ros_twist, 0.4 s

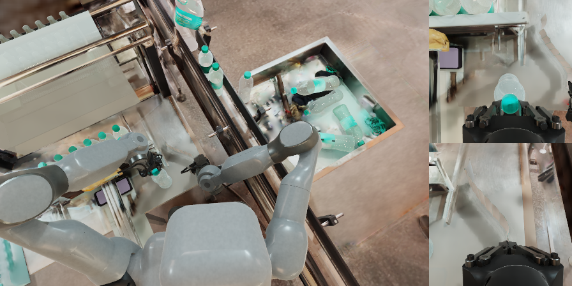R 416 33 41, 48 24 -84, 46 -89 0, 2. L 334 188 203, 0 0 -100, 44 -90 0, 30. Camera 66 -44 1214, 35 -2 -94, -8 -100 -1

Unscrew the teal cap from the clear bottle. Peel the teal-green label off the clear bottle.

right_twist: {linear: {x: 0.001, y: 0.001, z: -0.004}, angular: {x: 0.00, y: 0.01, z: 0.01}}
right_gripper: {position: 0.028}
left_twist: {linear: {x: 0.000, y: 0.000, z: 0.000}, angular: {x: 0.00, y: 0.00, z: 0.00}}
left_gripper: {position: 0.018}
